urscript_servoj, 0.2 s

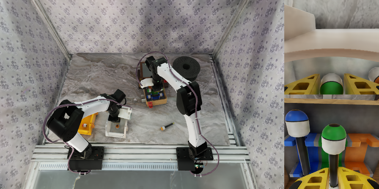R joints 29 128 114 -75 0 -73, 384 -95 95, 1 0 -100, 98 20 1, 8. L joints -36 94 48 -40 6 62, 211 140 19, -1 -12 -99, -99 10 0, 25. Camera -138 -15 952, 49 1 -87, 1 -100 0
servoj([0.4994, 2.2335, 1.9887, -1.3131, 0.0023, -1.2823]) # right
rq_move(232) # right
servoj([-0.6300, 1.6410, 0.8411, -0.7037, 0.1128, 1.0774]) # left
rq_move(186) # left

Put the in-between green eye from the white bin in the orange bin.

servoj([0.5025, 2.2479, 1.9574, -1.2769, -0.0147, -1.2966]) # right
rq_move(255) # right
servoj([-0.6307, 1.6114, 0.8740, -0.7763, 0.1056, 1.0756]) # left
rq_move(215) # left
